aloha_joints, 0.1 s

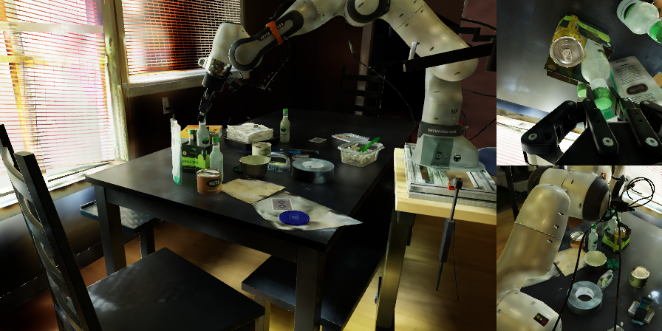R joints 7 46 4 -78 -2 144 -3, 808 151 216, 32 9 -94, -27 96 0, 26. Camera 200 1341 478, 32 -89 -32, -94 -34 0
[0.127, 0.796, 0.067, -1.368, -0.039, 2.507, -0.053, 0.29]

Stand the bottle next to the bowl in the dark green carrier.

[0.135, 0.847, 0.060, -1.360, -0.044, 2.553, -0.049, 0.00]
